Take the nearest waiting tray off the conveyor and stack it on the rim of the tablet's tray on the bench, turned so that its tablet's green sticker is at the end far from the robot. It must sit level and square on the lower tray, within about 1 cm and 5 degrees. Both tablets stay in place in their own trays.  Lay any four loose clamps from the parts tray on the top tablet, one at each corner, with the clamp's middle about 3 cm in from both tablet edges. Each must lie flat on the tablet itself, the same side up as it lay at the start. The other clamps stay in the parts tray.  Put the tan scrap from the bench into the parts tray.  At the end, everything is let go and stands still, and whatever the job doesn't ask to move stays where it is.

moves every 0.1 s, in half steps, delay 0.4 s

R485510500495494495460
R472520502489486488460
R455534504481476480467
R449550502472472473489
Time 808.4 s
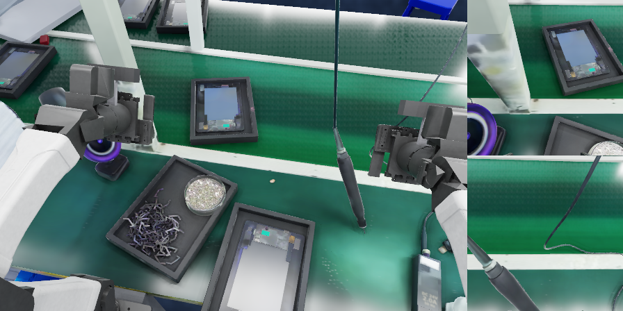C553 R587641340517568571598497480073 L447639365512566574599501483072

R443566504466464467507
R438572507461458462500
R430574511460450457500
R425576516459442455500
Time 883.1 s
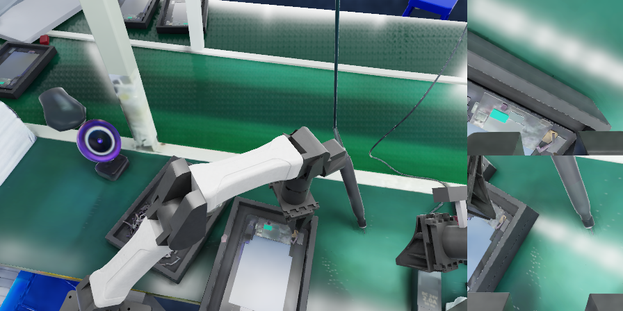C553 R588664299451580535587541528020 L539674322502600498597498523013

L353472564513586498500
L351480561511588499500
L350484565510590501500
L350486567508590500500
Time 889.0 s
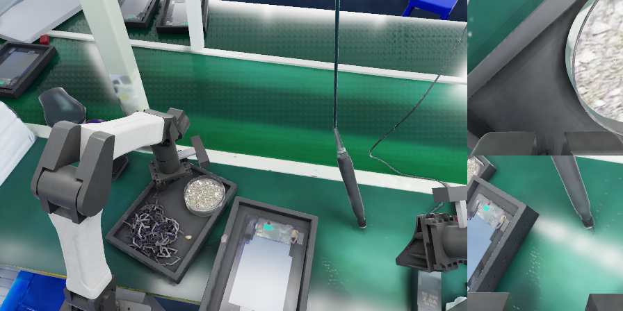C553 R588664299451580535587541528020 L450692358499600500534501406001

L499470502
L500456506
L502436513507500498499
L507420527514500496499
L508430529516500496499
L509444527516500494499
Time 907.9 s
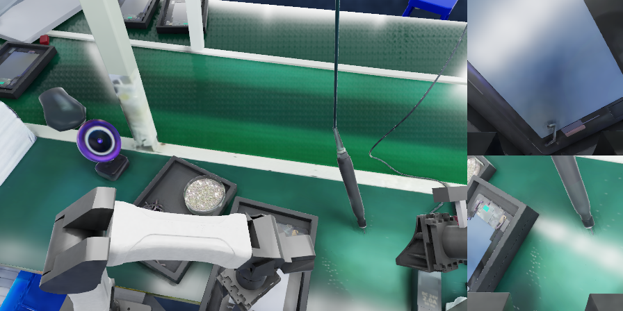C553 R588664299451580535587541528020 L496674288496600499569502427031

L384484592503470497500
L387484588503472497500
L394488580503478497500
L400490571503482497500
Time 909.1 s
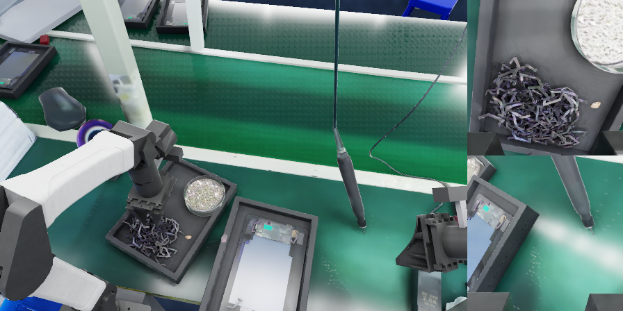C553 R588664299451580535587541528020 L453675325499600499597501475031

L493498504
L493498504
L495498503
hold
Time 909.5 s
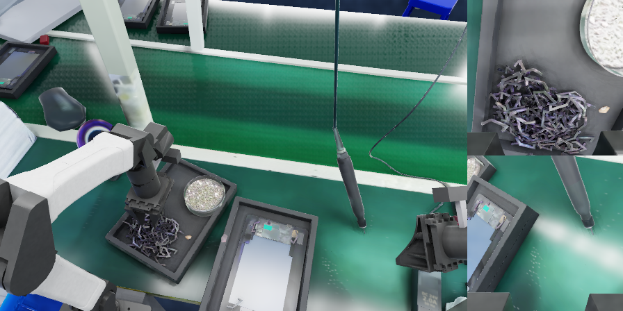C553 R588664299451580535587541528020 L452676325498600498597501475031

hold
hold
L487496502513496498480
L476494504524494495480
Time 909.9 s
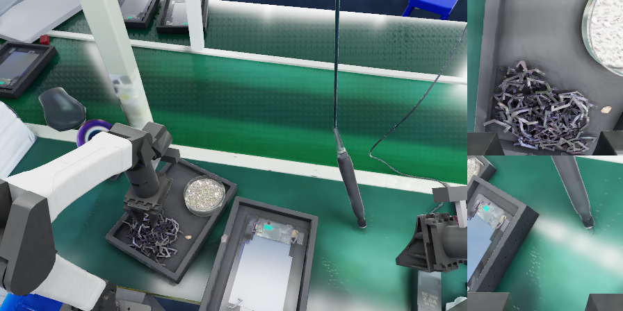C553 R588664299451580535587541528020 L451676326498600498596501474031

L468490501529492494493
L468486503530492496508
L470492502526494497500
L471498500523494498500
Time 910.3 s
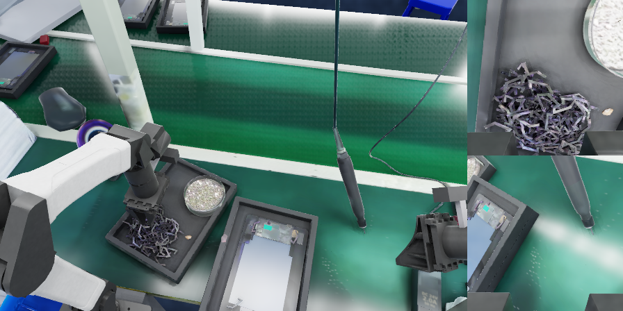C553 R588664299451580535587541528020 L450677326500600503597500475003

L477504500517496499500
L484508499513496499500
L492510500506498500500
L494510498
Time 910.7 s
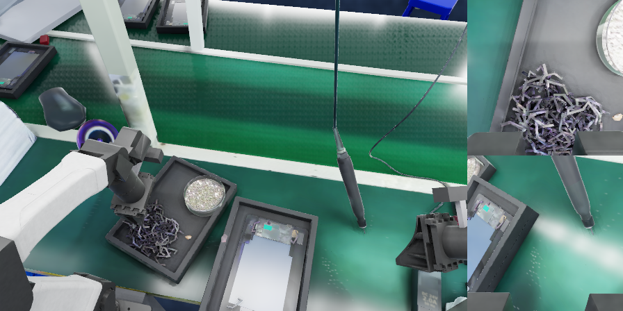C553 R588664299451580535587541528020 L444676326503598520598501480012

L498504499
hold
hold
hold
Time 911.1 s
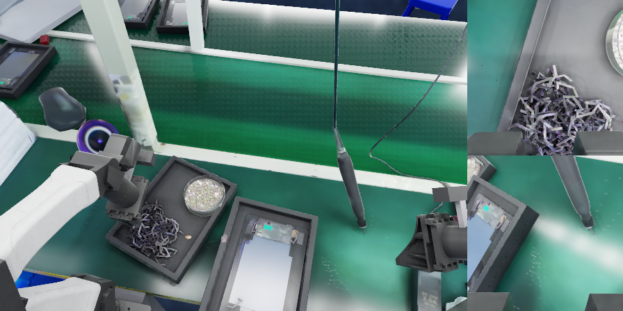C553 R588664299451580535587541528020 L443679326504597523598501482012

hold
hold
hold
hold
hold
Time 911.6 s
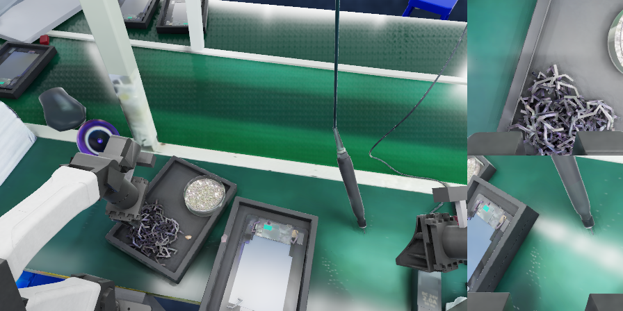C553 R588664299451580535587541528020 L443679326504597523598501482012

hold
L500512494
L501524490500496500500
L501526490
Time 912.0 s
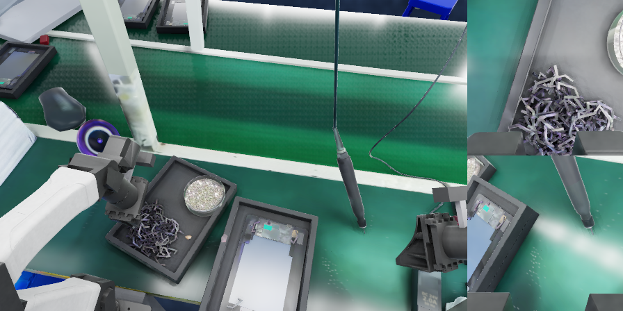C553 R588664299451580535587541528020 L443678326503597524598501482012

L501522496
L501522504
L502526507
L501528502
L501528498494496500500
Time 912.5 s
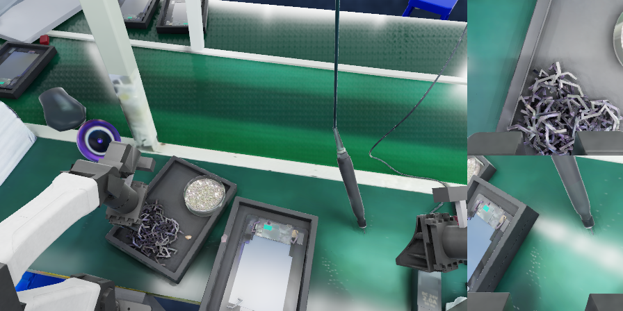C553 R588664299451580535587541528020 L442682326503597525598501482012

L501522496494496500500
L501518498
L501512498
L501510496
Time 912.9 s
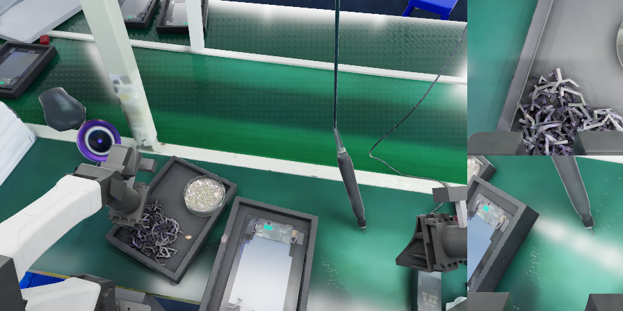C553 R588664299451580535587541528020 L443685327503596526598501482012

L501508496
L501508496
L501506496
L501506496
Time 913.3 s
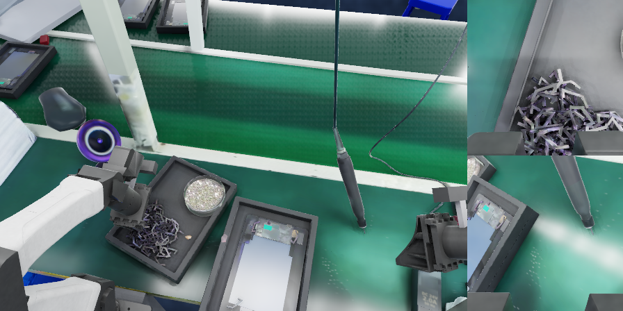C553 R588664299451580535587541528020 L443687327503596526598501482012

L501506498
hold
hold
hold
hold
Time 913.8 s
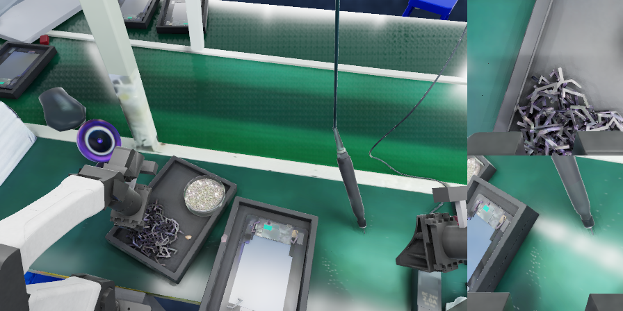C553 R588664299451580535587541528020 L443687327503597524599501483012

L500500500500500500488
L500500500500500500488
hold
hold
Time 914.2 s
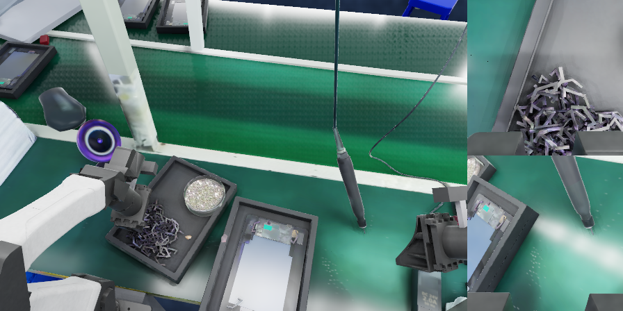C553 R588664299451580535587541528020 L443688327503597524599501484006

L499498498494500500500
L497498497485500502499
L495496495480502503499
L493494494479502502499
L495490495487502501499
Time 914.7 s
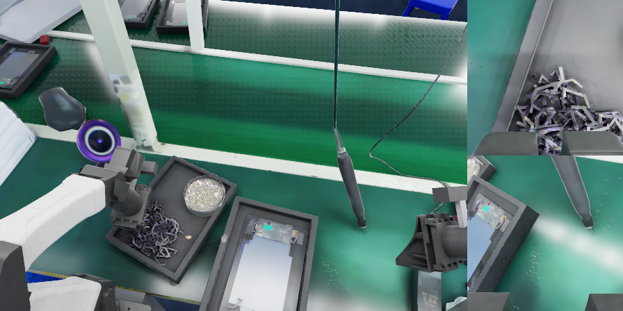C553 R588664299451580535587541528020 L443688327503597524599501484001

L498486499494502500499
L501478504
L502472509
L503472518505504497499
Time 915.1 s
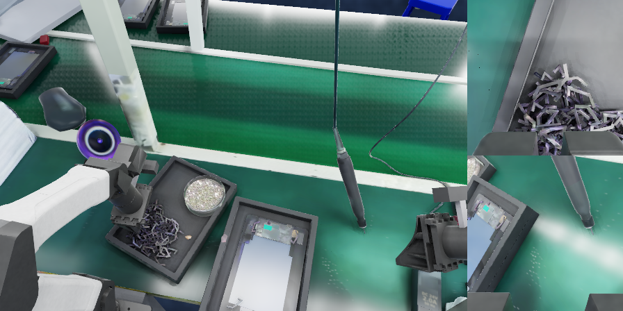C553 R588664299451580535587541528020 L442688325500599513599502486001

L505476520507504496499
L503480518507504496499
L504480516507504496499
L504480516507504498499
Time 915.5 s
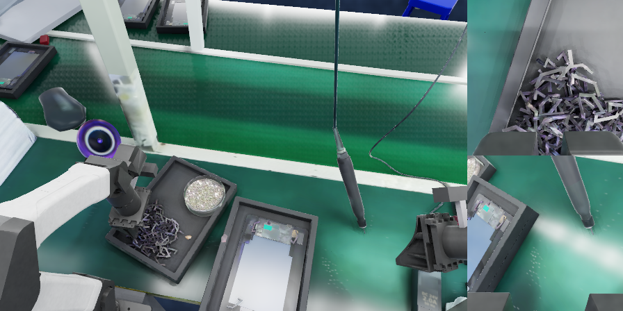C553 R588664299451580535587541528020 L441687323499600509599502485001

L504480516507504498499
L504482516507504498499
L503488511505504497499
L501492504
hold
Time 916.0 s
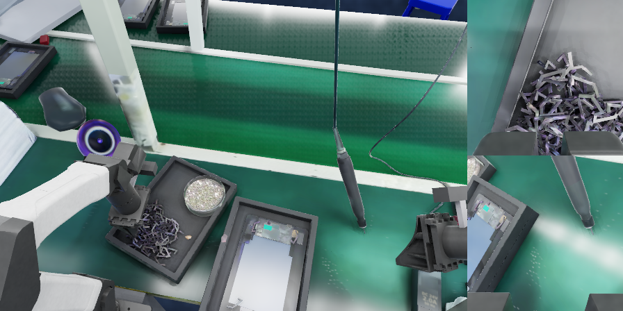C553 R588664299451580535587541528020 L441686324500599511599502485001

hold
hold
hold
hold
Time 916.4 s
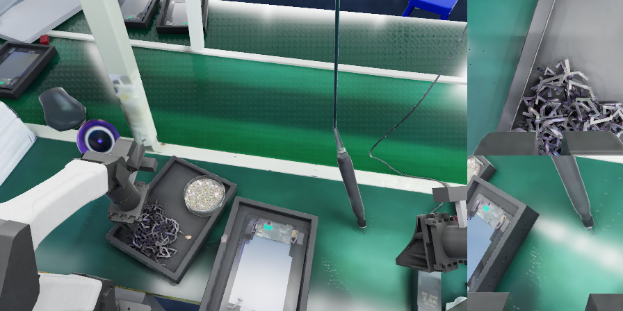C553 R588664299451580535587541528020 L441685325500599512599502484001

hold
L502470499
L503438497
L542426485
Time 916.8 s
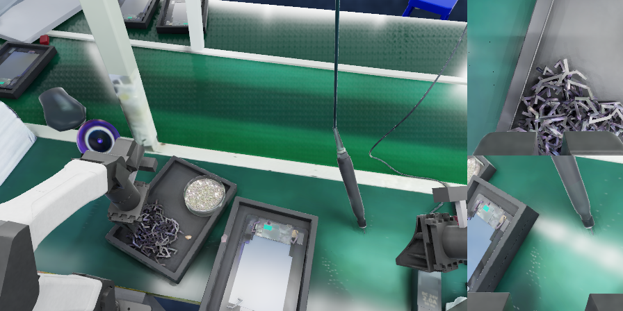C553 R588664299451580535587541528020 L441684325501599512599501483001

L577432470504500499499
L612464445498496499499
L625490434496488501499
L629504427493480502499
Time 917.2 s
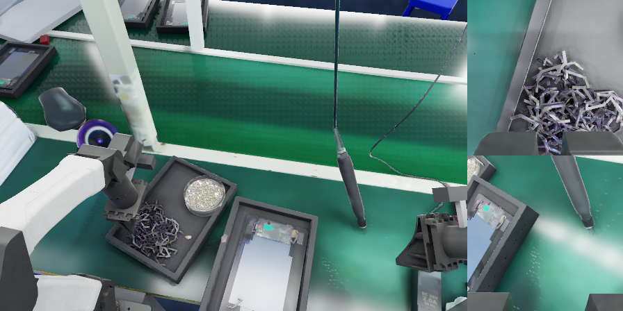C553 R588664299451580535587541528020 L444675323501599511598501481001

L630508425493476504499
L632512425492474506499
L632512425494474507499
L632512425494474507499
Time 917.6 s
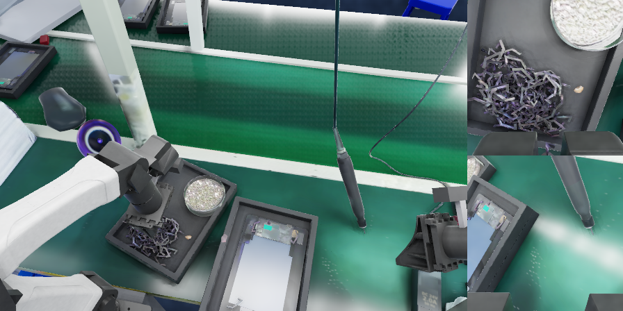C553 R588664299451580535587541528020 L463670312504600509596498474001

L632512425496474507499
L632512423496476507499
L633514422496478507499
L625514426494480507499
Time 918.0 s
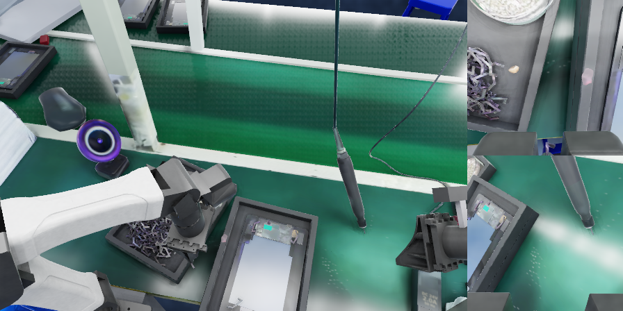C553 R588664299451580535587541528020 L485670299503600504597498476001

L618516428494482507499
L601528437495486505499
L587538442495488505499
L554556457496490507499
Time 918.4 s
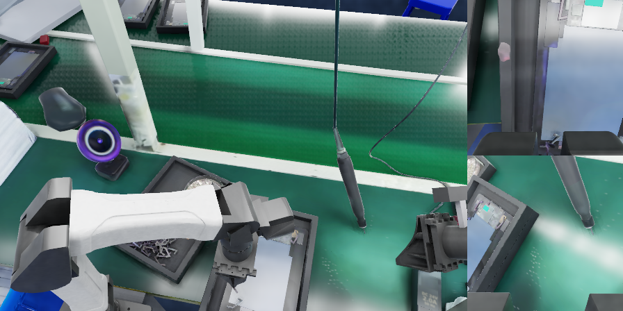C553 R588664299451580535587541528020 L508670287502600502598499480001

L532566470497492510499
L514562481500492508499
L506554487500494508499
L497548489500496508499
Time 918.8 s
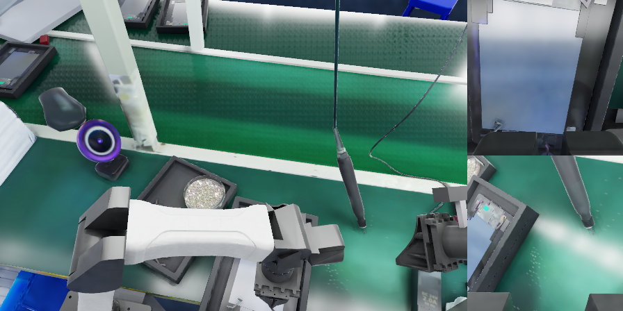C553 R588664299451580535587541528020 L524673278502600499599498484001

L491552489499498510499
L487552488499498512499
L481550488500498515499
L481546488500498515499
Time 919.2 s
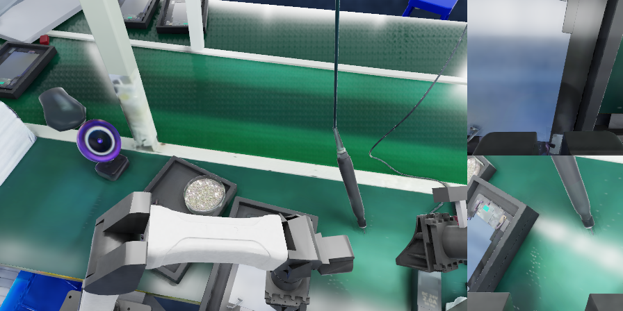C553 R588664299451580535587541528020 L527676278504600499599496486001

L483544487498498514499
L482544489499498512499
L483544487499498512499
L484536489499498512499
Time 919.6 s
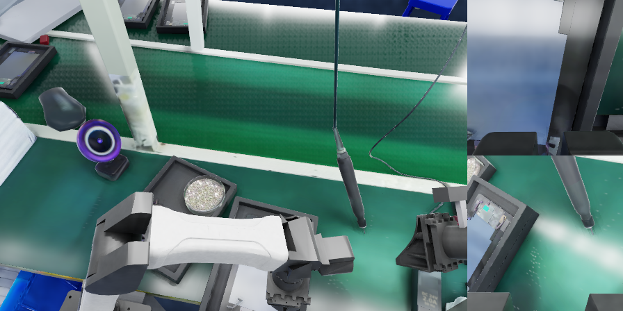C553 R588664299451580535587541528020 L527677278504600499599496486001

L491520493500498506499
L499506498
hold
hold
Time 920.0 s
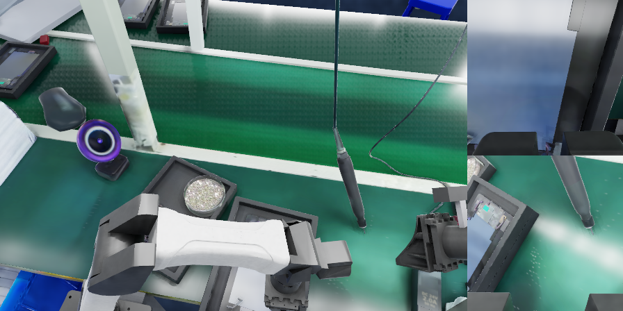C553 R588664299451580535587541528020 L525682277499600499599501486001

hold
L498500499500502500514
L498500499500502500512
L500496500500502500510
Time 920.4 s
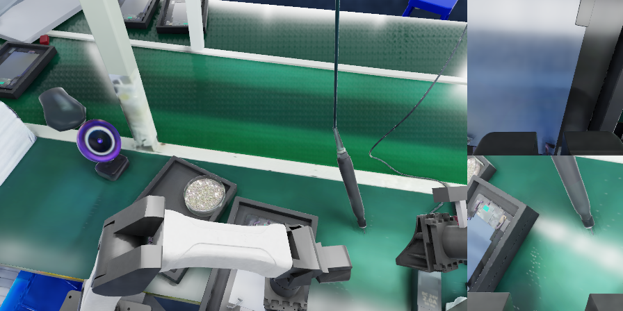C553 R588664299451580535587541528020 L525682277499600499599501487001

L506490502
L504486501
L506478502
L504448507
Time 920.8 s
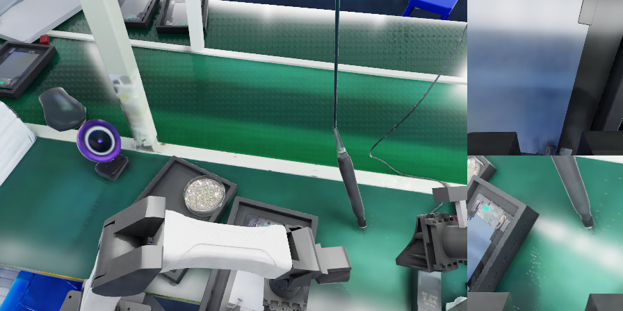C553 R588664299451580535587541528020 L525683276499600499599501487013

L507416512
L500380537504504480500
L487358559504508470500
L466348576506514466500
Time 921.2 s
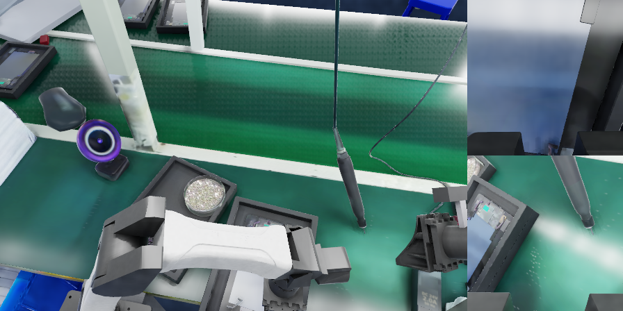C553 R588664299451580535587541528020 L523682276495600498599505487013

L464344583507516462500
L468368570508518465500
L471392556508518471500
L482426534506516481500
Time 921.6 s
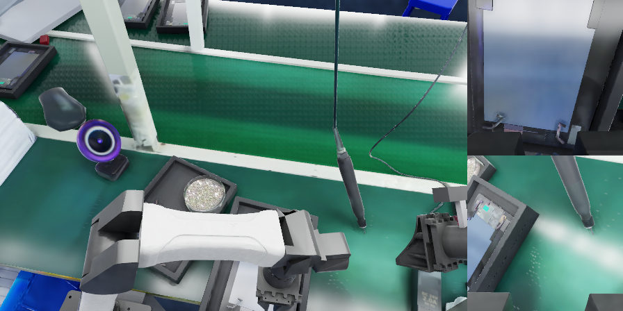C553 R588664299451580535587541528020 L519667281498600499599502485013

L494448519504512485500
L501460511502508486500
L502462509501504488500
L502462509501504488500
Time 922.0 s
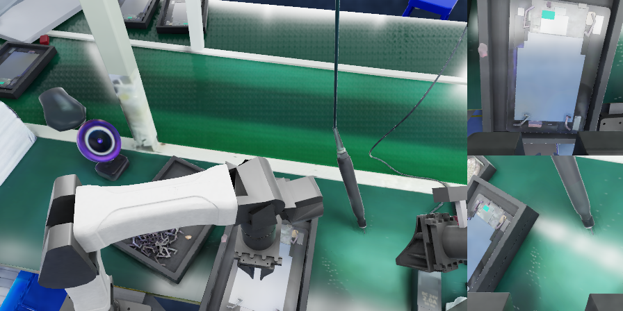C553 R588664299451580535587541528020 L513653290509600501598492480013

L504462509501502488500
L502468509503502488500
L501476504502500492500
L499488502
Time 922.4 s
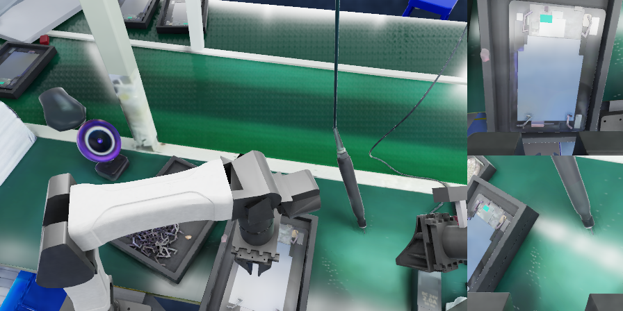C553 R588664299451580535587541528020 L512652291509600501597491477013

hold
hold
hold
hold
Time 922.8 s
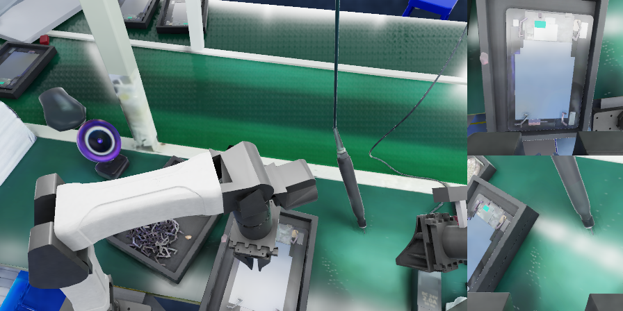C553 R588664299451580535587541528020 L513647291515599502596486477013

hold
hold
hold
hold
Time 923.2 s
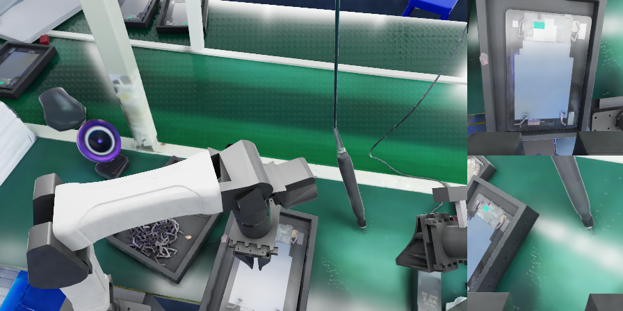C553 R588664299451580535587541528020 L513647292515599502596486477013

hold
hold
hold
hold
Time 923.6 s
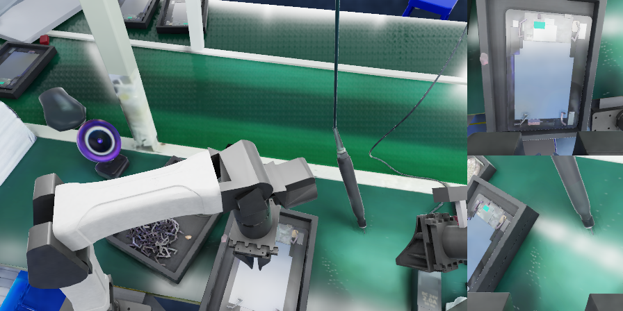C553 R588664299451580535587541528020 L513647292515599502596486477013

hold
hold
hold
hold
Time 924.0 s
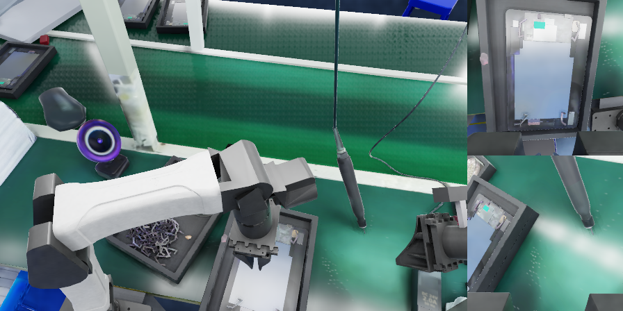C553 R588664299451580535587541528020 L513647292515599502596486477013

done
